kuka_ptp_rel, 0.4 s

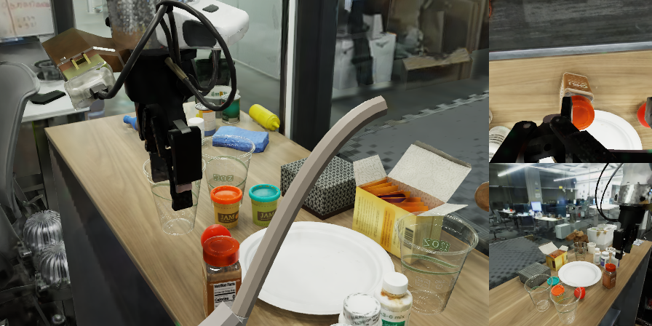R joints -1 -18 5 -153 3 136 4, 407 30 184, 4 3 -100, 6 100 3, 60. Camera 204 -490 472, 45 79 -42, 87 -50 0

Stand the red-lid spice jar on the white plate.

PTP_REL {A1 -0.51, A2 5.81, A3 -0.25, A4 2.61, A5 -1.40, A6 2.07, A7 -1.36}
GRIP(59.8)
